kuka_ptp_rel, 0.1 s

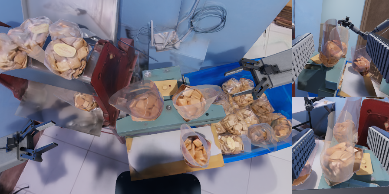R joints -51 74 114 -68 102 118 -78, 473 -185 307, -27 93 -24, 94 30 14, 64. L joints 87 92 -138 -109 -115 90 52, 301 366 270, 37 -91 16, -93 -35 15, 63. Camera 191 74 896, 36 2 -93, 4 -100 0

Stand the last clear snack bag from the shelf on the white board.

R: GRIP(65.4)
L: PTP_REL {A1 -0.69, A2 -0.42, A3 -0.11, A4 1.06, A5 1.15, A6 0.39, A7 0.46}
L: GRIP(64.8)
